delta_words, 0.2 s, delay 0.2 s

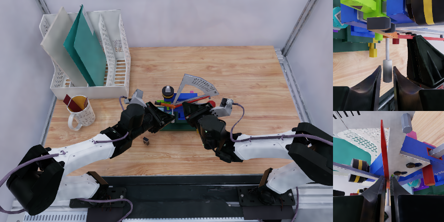R 70 745 492, -21 13 97, 49 87 0, 6. L 5 768 453, 61 37 70, 51 -86 1, 13. Camera 920, -1 85 53, 100 1 0

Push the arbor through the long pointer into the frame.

R right 0 tipaway 0 close 6 L left 1 up 1 away 4 tipaway 0 close 13
